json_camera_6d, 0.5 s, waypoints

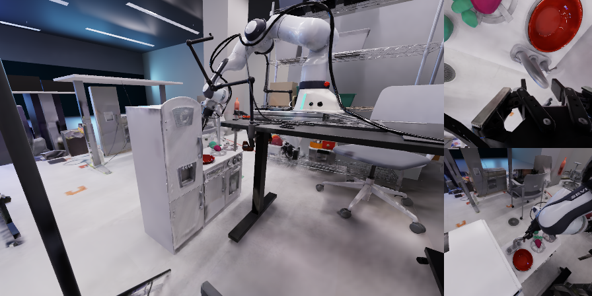R -153 -129 1248, -37 92 15, -10 12 -99, 47. Camera 434, 0 -96 -29
{"arm": {"position": [-0.153, -0.129, 1.248], "rotation": [0.921, 0.385, -0.052, -0.104, 0.115, -0.988], "gripper": 0.047}}

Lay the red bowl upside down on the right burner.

{"arm": {"position": [-0.103, -0.119, 1.235], "rotation": [0.837, 0.289, -0.466, -0.448, -0.128, -0.885], "gripper": 0.033}}
